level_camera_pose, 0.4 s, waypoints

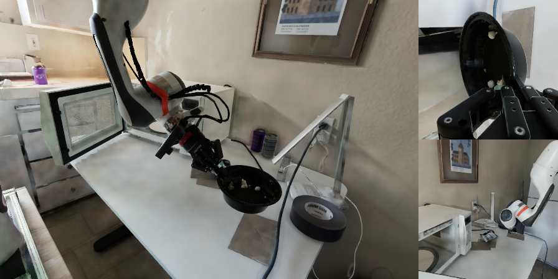R 64 313 529, 72 57 -39, -49 82 29, 9. Camera 461, 3 37 93, 100 -8 0
R516578382572557461451582529009

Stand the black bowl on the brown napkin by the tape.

R516578380571558459450582529000
